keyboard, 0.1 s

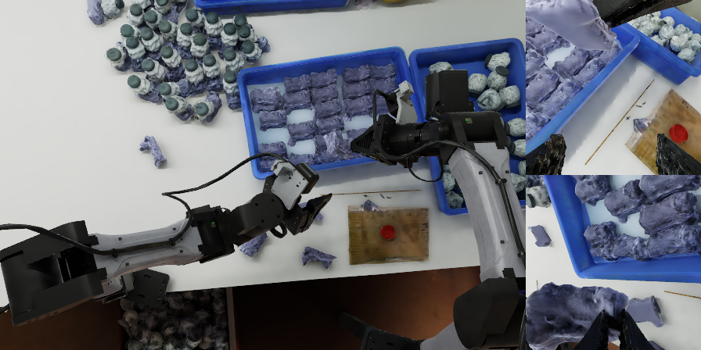R 177 790 225, -65 75 13, 73 66 -17, 10. L 101 816 149, 79 42 46, 60 -31 -74, 58. Camera 952, 0 98 21, 100 0 0

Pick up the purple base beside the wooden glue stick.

R> d5 f1 w6 i2 q1 l3 x10 L> d2 f4 e2 j4 x1
